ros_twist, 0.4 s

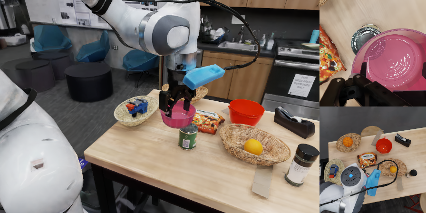R 406 -68 139, 2 0 -100, -97 25 -2, 83. Camera -99 -320 482, 73 47 -49, 55 -84 2

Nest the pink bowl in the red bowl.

twist: {linear: {x: 0.104, y: -0.055, z: 0.004}, angular: {x: 0.00, y: -0.01, z: -0.12}}
gripper: {position: 0.088}
